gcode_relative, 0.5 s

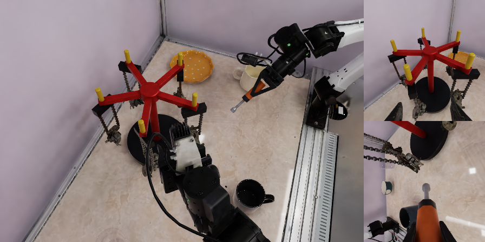R 253 -188 217, 45 63 -64, -1 -71 -71, 24. L 373 167 365, 71 -66 -23, -69 -72 -5, 54. Camera 242 413 885, 23 -50 -83, -91 -41 0

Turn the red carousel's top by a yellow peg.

T1 G91 G1 X0.6 Y0.8 Z0.6 A-0.1 B-0.3 C0.3 S0.0
T2 G91 G1 X32.3 Y11.1 Z34.4 A-0.7 B-1.7 C-1.9 S54.3
